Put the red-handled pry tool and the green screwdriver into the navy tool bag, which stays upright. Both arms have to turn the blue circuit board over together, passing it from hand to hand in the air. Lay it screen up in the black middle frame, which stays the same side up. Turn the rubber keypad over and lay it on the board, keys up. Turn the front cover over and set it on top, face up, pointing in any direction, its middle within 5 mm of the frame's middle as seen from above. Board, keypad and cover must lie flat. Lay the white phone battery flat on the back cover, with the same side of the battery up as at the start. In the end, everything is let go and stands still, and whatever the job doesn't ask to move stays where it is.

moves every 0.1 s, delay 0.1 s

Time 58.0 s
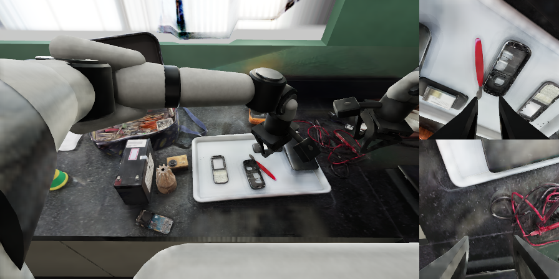C546 R594596342492600500517501599045e616515260 L541610345500600501419500442021e459537311

L515515495
L512512495
L507510497e509501501
L503510499e506500501
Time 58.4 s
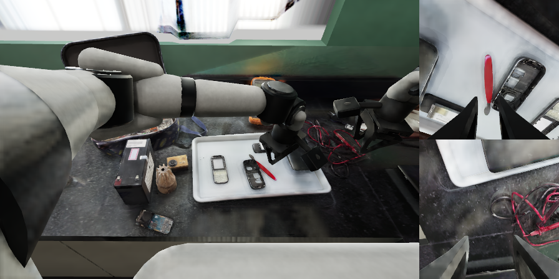C546 R594596342492600500517501599045e616515260 L545616344500600501419501442021e463540312

L501509499
L502506499
L502507497
L501509497
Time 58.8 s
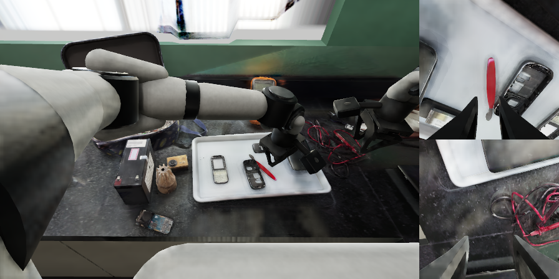C546 R594596342492600500517501599045e616515260 L545619344500600501419500441021e464541312

L502508498
L502504498
L502501498
L501500499
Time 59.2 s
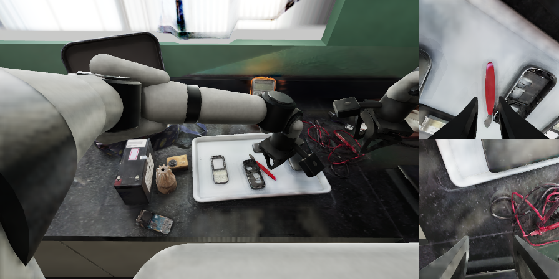C546 R594596342492600500517501599045e616515260 L545621344500600501419500441021e465542312

hold
hold
hold
hold
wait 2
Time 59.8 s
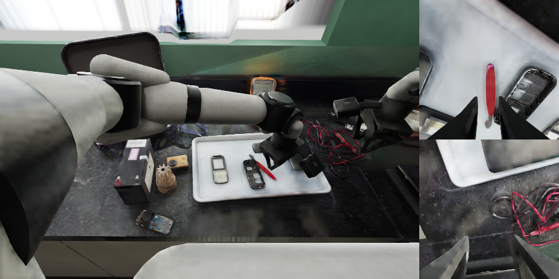C546 R594596342492600500517501599045e616515260 L546621344500600500419500442021e465542312

hold
L501506497
L501512496500499500500
L499515495
L500511497
L500508500
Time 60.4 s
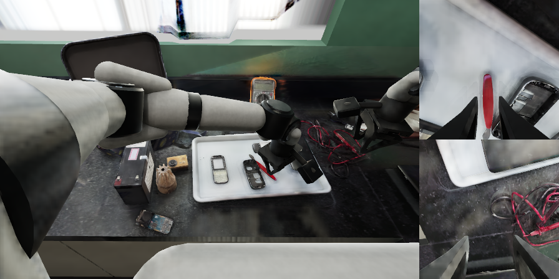C546 R594596342492600500517501599045e616515260 L546626342501600500419500442021e465544312

L500507500
L500507500
L501505500
L501505500
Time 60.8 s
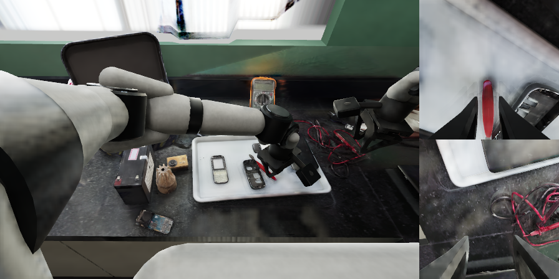C546 R594596342492600500517501599045e616515260 L546629343500600500419500441021e466546312

L500505499
L500504499
hold
hold
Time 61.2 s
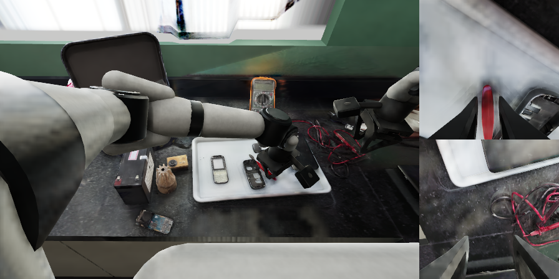C546 R594596342492600500517501599045e616515260 L546630343500600500419500441021e466547312

hold
hold
L500501500
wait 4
L499500500
L499499500
L499499500500499500495
L499499500500499500495
L499499500500499500492
L500499499500500500492
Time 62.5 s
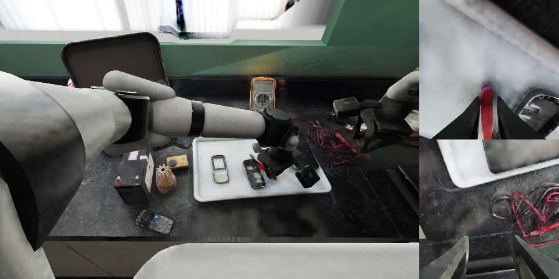C546 R594596342492600500517501599045e616515260 L546630343500600501420501441016e466547312

L500499499500500500493
L499499499500500501495
L499499499500500501495
L499499499500500500495
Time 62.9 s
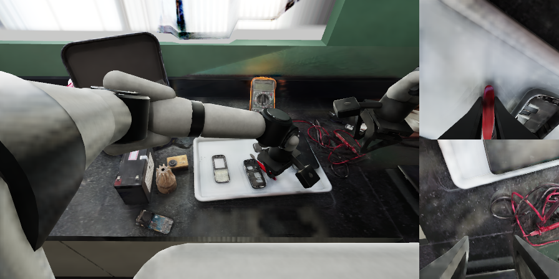C546 R594596342492600500517501599045e616515260 L546630343500600501420501440011e466547312

L499499499499500500506
hold
hold
hold
